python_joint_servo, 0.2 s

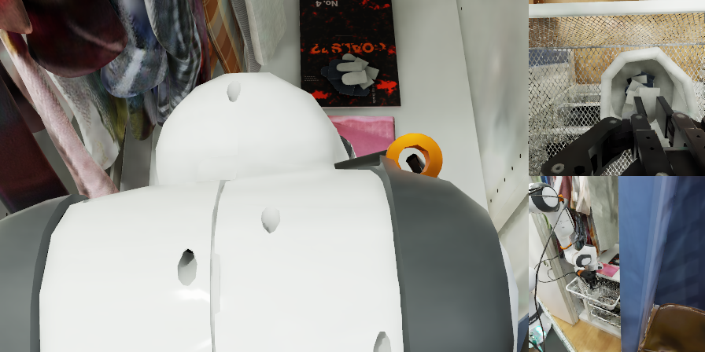R joints 29 32 -12 -139 16 161 -12, 410 104 -62, -14 -5 -99, -28 96 -1, 17. Camera 149 61 869, 41 15 -90, 31 -95 -2
arm.servo_j([0.513, 0.552, -0.206, -2.426, 0.271, 2.810, -0.211])
arm.gripper.move(0.017)

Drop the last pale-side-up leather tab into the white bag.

arm.servo_j([0.513, 0.568, -0.205, -2.406, 0.275, 2.800, -0.208])
arm.gripper.move(0.000)
